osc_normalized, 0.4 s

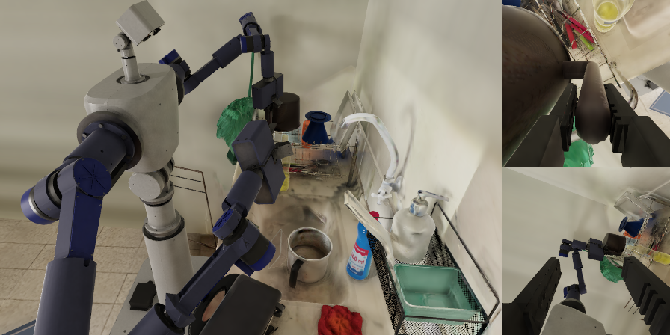R 417 -220 503, 23 97 4, 32 -4 -95, 44. L 380 306 309, 5 9 -99, -53 -84 -10, 18. Camera 428 -862 857, -8 82 -56, 99 10 0

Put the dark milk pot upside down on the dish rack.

[0.000, 0.000, 0.000, 0.000, 0.000, 0.000, -0.08, -0.025, -0.005, -0.102, 0.000, 0.002, -0.003, 1.00]
